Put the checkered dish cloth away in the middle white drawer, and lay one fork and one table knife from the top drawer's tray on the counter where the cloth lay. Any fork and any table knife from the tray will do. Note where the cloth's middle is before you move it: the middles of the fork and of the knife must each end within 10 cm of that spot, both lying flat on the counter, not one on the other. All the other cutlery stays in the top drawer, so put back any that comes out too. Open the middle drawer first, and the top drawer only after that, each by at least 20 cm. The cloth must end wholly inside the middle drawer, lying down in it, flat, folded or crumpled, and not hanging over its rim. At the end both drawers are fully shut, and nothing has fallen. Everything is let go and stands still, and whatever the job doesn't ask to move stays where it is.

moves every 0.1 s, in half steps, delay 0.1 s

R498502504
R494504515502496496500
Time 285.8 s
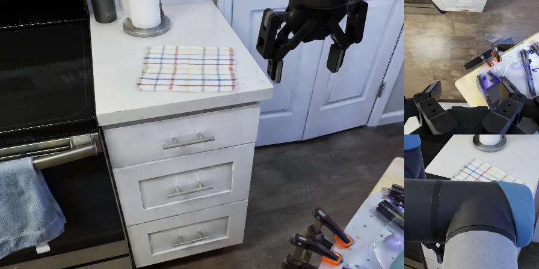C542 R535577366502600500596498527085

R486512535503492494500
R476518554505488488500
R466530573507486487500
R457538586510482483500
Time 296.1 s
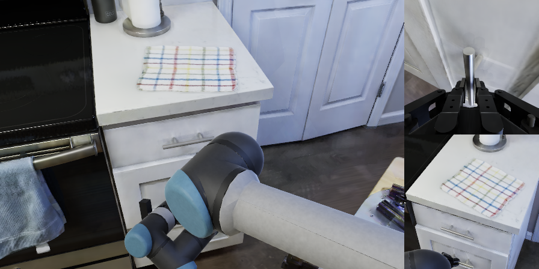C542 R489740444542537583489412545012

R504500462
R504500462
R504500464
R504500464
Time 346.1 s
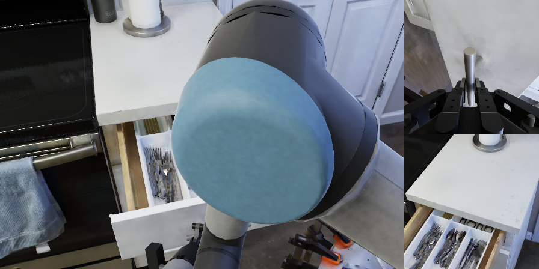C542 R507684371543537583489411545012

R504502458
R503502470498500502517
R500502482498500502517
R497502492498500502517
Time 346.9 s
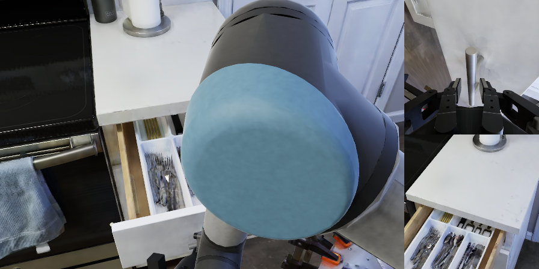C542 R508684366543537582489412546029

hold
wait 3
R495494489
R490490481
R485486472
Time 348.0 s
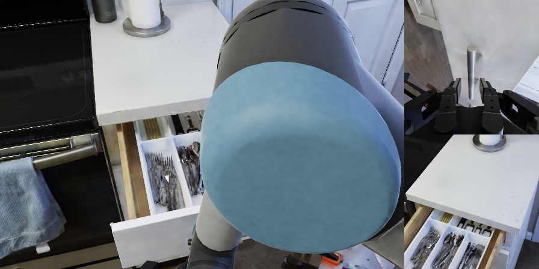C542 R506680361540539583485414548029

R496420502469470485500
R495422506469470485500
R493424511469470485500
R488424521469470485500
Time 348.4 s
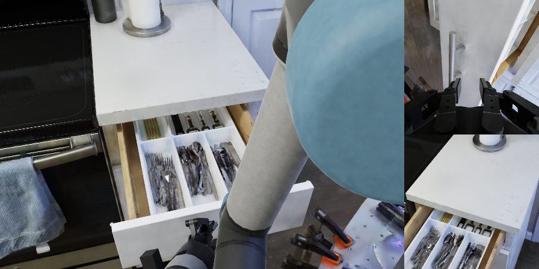C542 R504664361527554580464428560029

R483424526469472485500
R473422541469472485500
R466422553469472485500
R459424566469470485500
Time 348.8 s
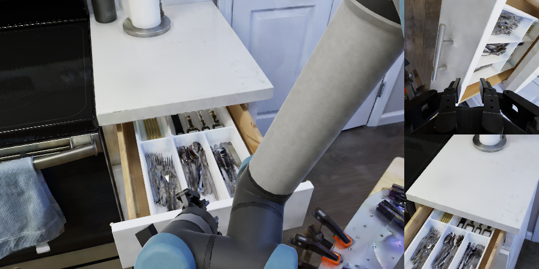C542 R500651366519566573446445564029

R454426570469470485500
R452426573469472487500
R452426573469472485500
R452426573469472485500
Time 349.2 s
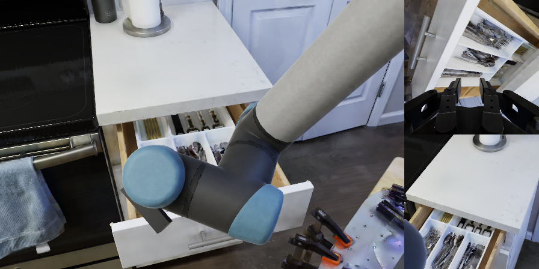C542 R492640376513576563431461562029

R452426573469470485500
R452426573469472487500
R454426574469472487500
R454426574471472485500
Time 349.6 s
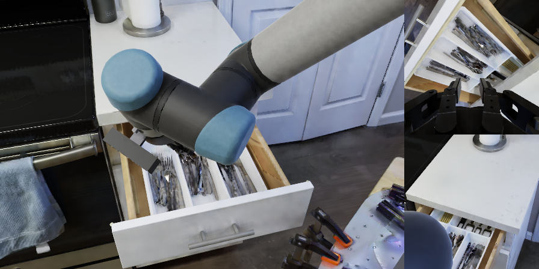C542 R483627388510586549418480553029

R456424574471470485500
R454424574471470485500
R456428574469470485500
R473456549479482490500
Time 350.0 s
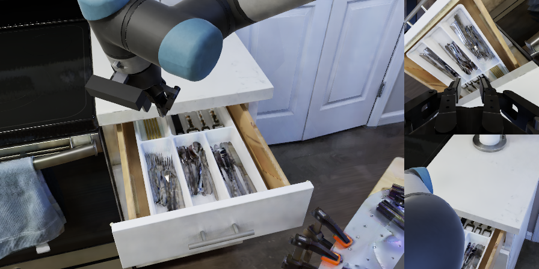C542 R474614399511593535408497538029

R493482527490494495500
R505500509
R505500509
R505500509
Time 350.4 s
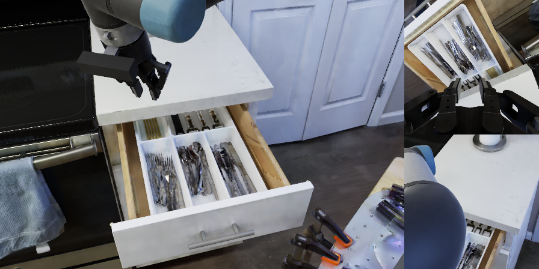C542 R471610403512595529405502532029

R505502507
R503500506
hold
hold
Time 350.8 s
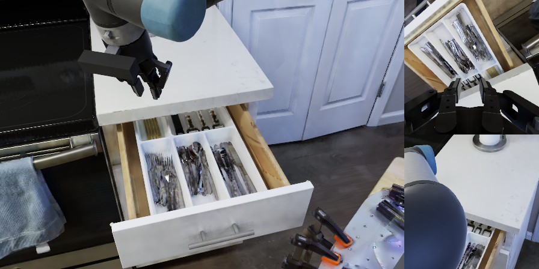C542 R472610404512595529406502533029

hold
hold
R497518506498498498500
R492566521491490493500
R486632539481480486500
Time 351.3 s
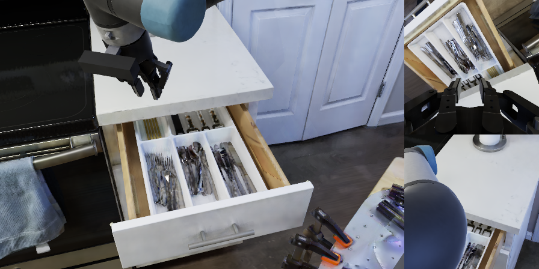C542 R471612405513595529405503532029

R486690553472470483500
R494728556466466480500
R509744549464464482500
R518734538465466486500
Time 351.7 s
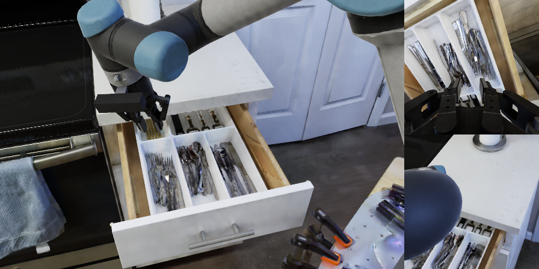C542 R470646413520597515403518513029

R524694523471472491500
R517628512480482496500
R510558505490492497500
R502514502
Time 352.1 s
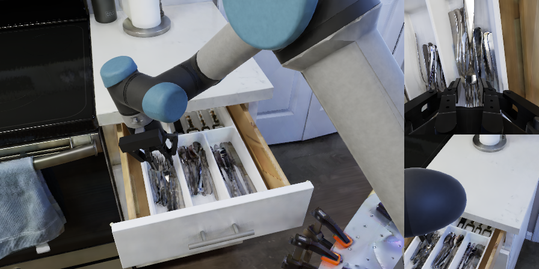C542 R474677417524597502403524495029

hold
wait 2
R498500502
R500502502
R500504502
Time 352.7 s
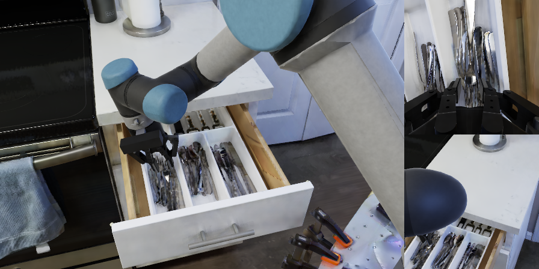C542 R474678417524597501403524494029

R502506500
R502508500
R502506500
R502506500
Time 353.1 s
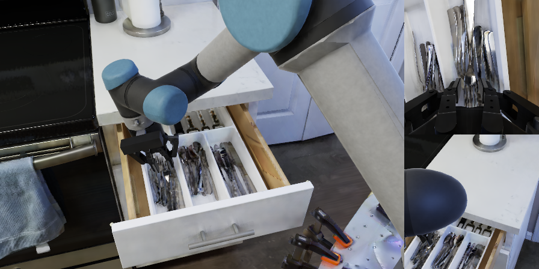C542 R474679417524597501403524494029

R502506500
R502506500
R502506500
R504506500
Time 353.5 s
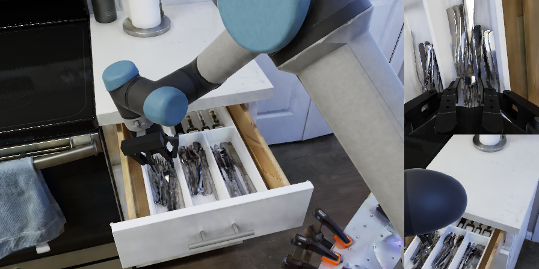C542 R474680417524597501403524494029

R504508500
R504508500
R502508500
R502508500500502502500
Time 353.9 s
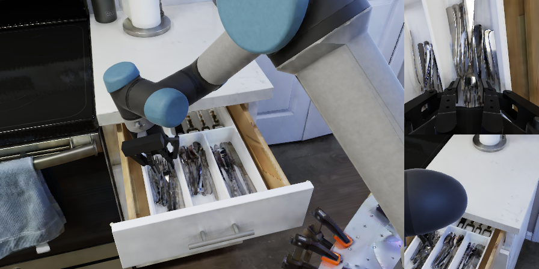C542 R474681418524597501403524494029

R502506500
R504506500
R504506500
R504506500
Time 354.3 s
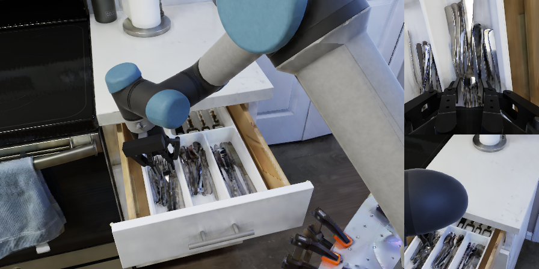C542 R474682418523597501403523495029

R502506500
R502506500
R502508498
R502508500
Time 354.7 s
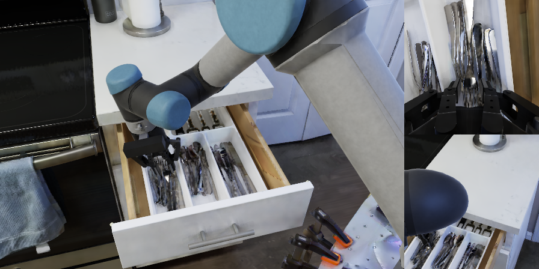C542 R475683418523597501403523495029

R504508500
R504506500
R502506498
R502506498
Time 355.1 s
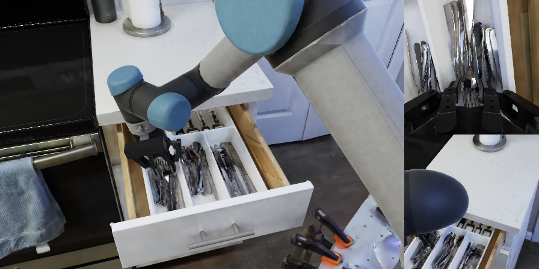C542 R475683418523597501403523495029

R502508498
R504508498
R500500500
R500500500
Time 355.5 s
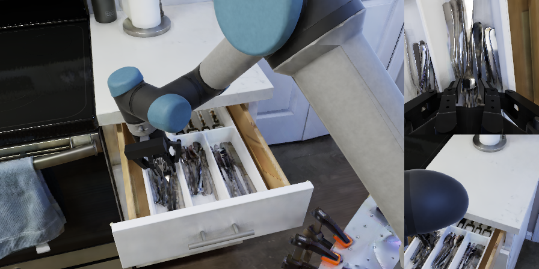C542 R475684418523597501403523495029

hold
hold
R500500498500500500471
R500500498500500500471
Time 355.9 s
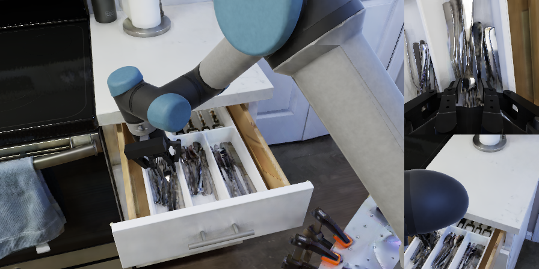C542 R475684418523597501403523495027

R500500498500500500474
R500500498500500500479
R500500498500500500479
R500500498500500500479
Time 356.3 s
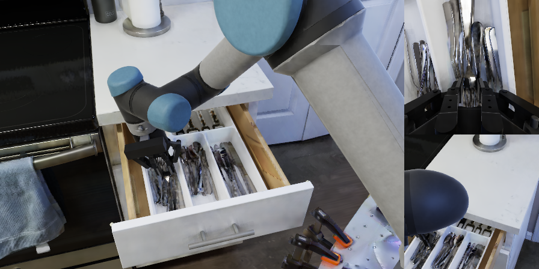C542 R475684418523597501403523495021

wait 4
R492472497
R486442499
R486406501
R490392501
R492382503
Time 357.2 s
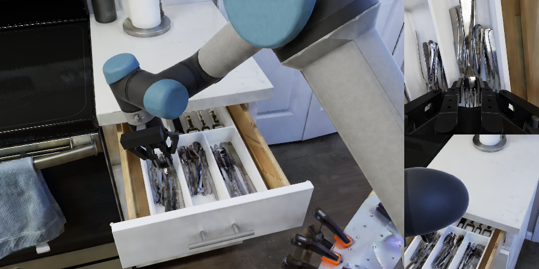C542 R474674418524597501403524495021

R493382507
R493384523501494508490
R496388536499490514490
R498396556497484524490
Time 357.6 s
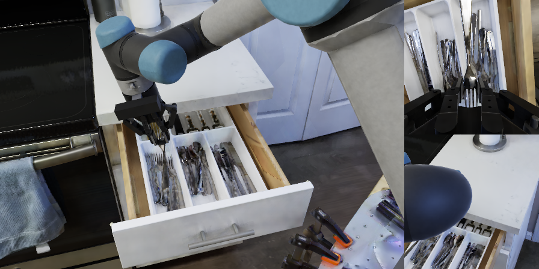C542 R473654421522598501403522493021

R501402564497482528490
R502408575497478530490
R502408575497478530490
R501440550498486520490
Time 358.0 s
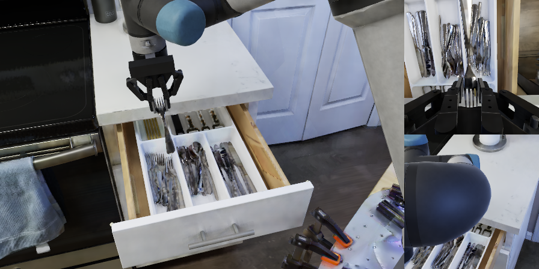C542 R474638432505600500402505481021

R502468522499496510490
R500492502
R500492502
R500492504
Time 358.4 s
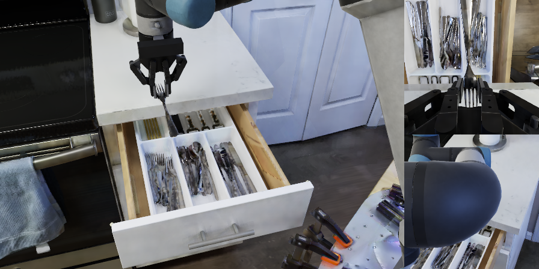C542 R474633436499600499403499478021

R500492504
R500496502
hold
hold
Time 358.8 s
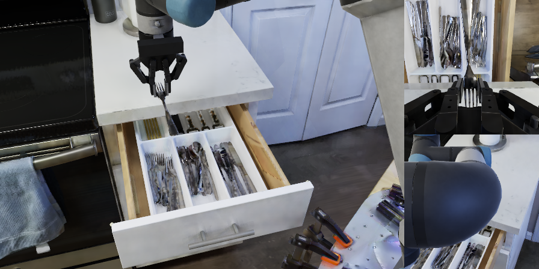C542 R474632436499600499403499478021

hold
R499498510
R494500538
R490502575
R488508613
R491512640500498498490
R499518659
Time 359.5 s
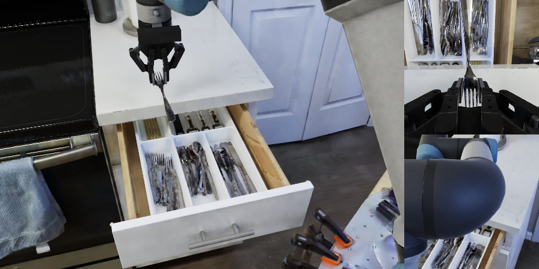C542 R472632451499600499403499478021

R509524666
R519528663
R526532652
R534534634
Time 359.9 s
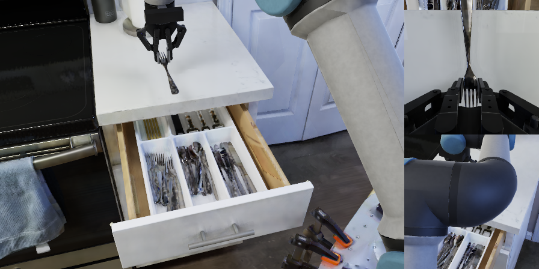C542 R473634480499600500403499477021

R535534610
R532530582
R521524548
R512516521
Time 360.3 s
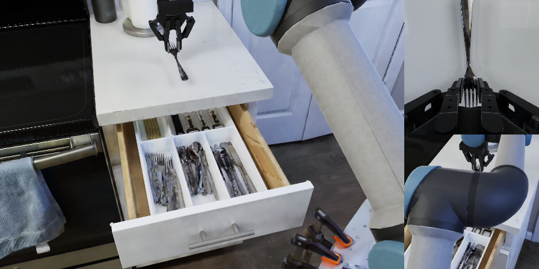C542 R479638499499600500403499477021

R504512504
R502510498
R500512498
R500512498
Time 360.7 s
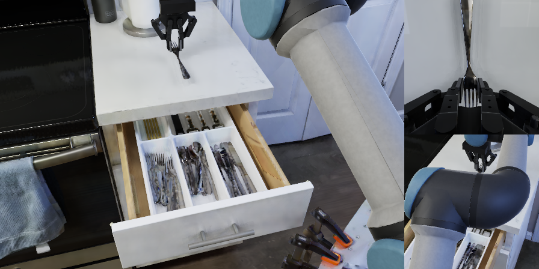C542 R479638501499600500403499477021

R500508500
R500506498
R500504498
R500504498
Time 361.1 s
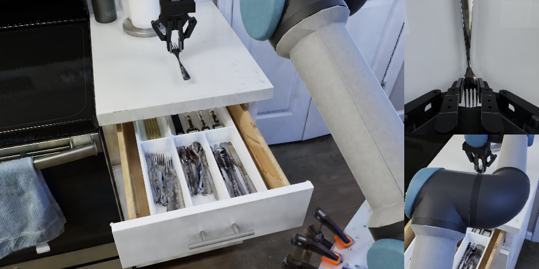C542 R479639501499600500403499477021

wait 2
R500504500
R500506500
R500508500
R500506500
R500506500
R500506500
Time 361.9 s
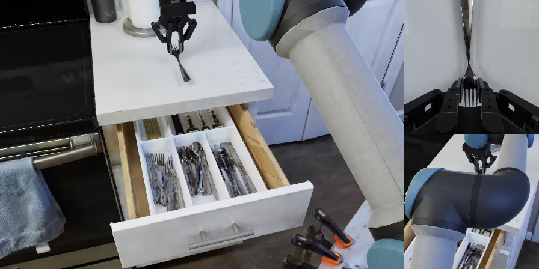C542 R480640501499600499403499477021

R500508500
R500508500
R500508500
R500506500
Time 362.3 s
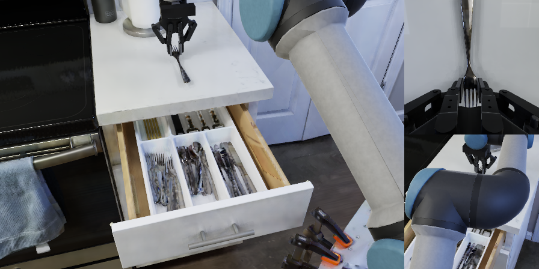C542 R479641501499600499403499477021

R500506500
R500506500
R500508498
R500506498
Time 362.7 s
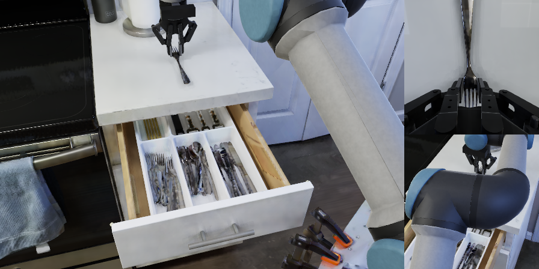C542 R479642501499600499403499477021

R500506498
R500504500
R500506500
R500504500
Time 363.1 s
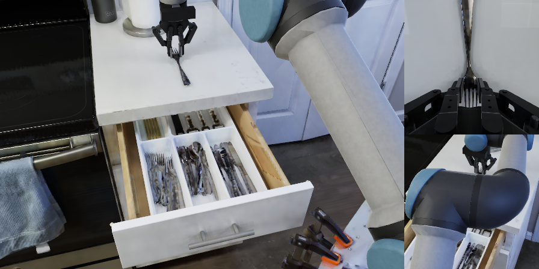C542 R480643501499600499403499477021

R500504500
R500506500
R500508500
R500506500
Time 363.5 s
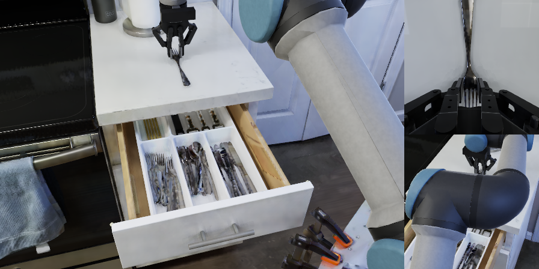C542 R480644501499600499403499477021

R500506500
R500506500
R500500500
hold
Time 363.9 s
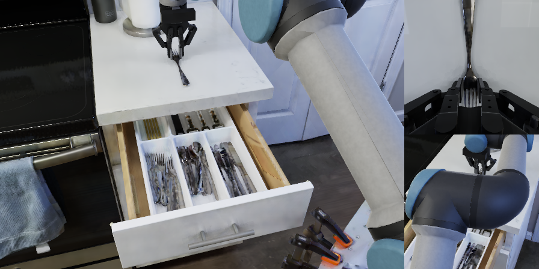C542 R480644501499600500403499477021

hold
hold
R500500500500500500514
R500500500500500500514
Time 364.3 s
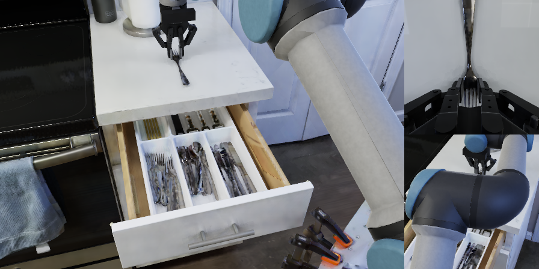C542 R480644501499600499403499477021

R500500500500500500514
R500500500500500500507
hold
hold
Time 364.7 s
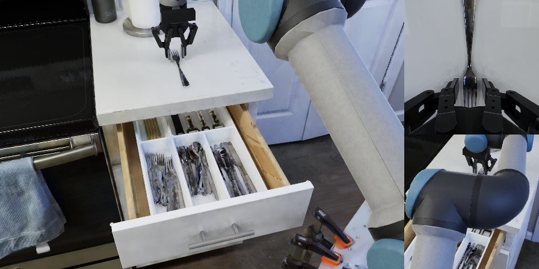C542 R480644501499600499403499477035

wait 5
R500452500
R500404500
R505386476500500500488
R511406453502500500488
R508446459502500500490
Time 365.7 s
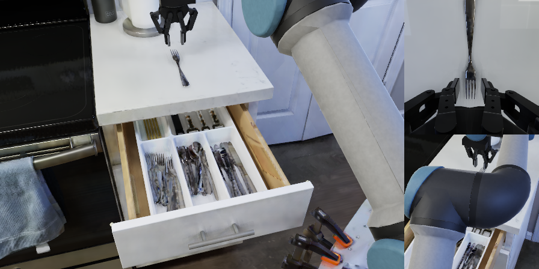C542 R480631499500600499403500477028

R500470480
R492490497
R494494495
R492492497
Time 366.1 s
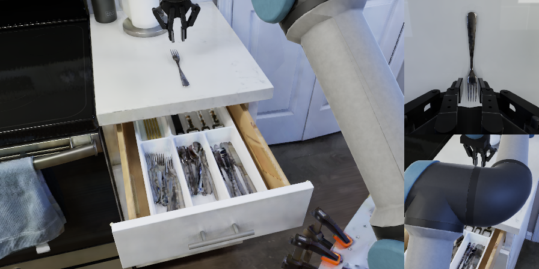C542 R482627495500600499403500477023

R492494497
R494494497
R496496498
R498496498
